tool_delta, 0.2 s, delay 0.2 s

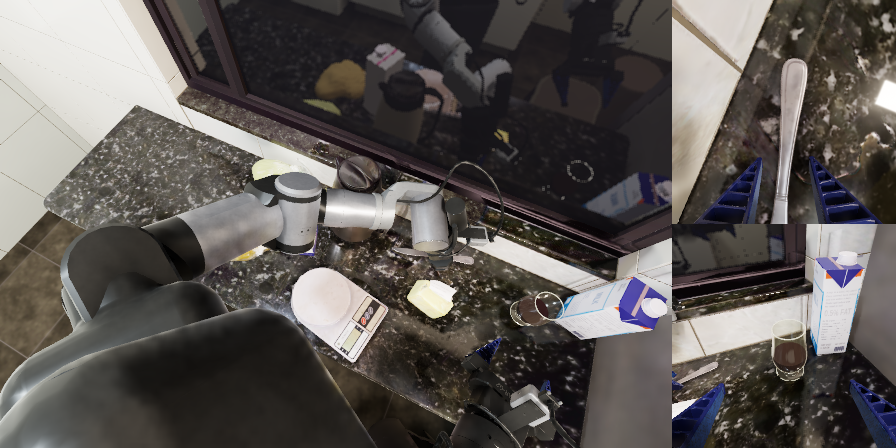R 349 657 8, 67 27 69, 71 2 -71, 103. L 288 822 276, 43 90 2, -3 4 -100, 40. Camera 837, 0 91 41, 100 0 0

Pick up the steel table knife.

L499501505500500500501
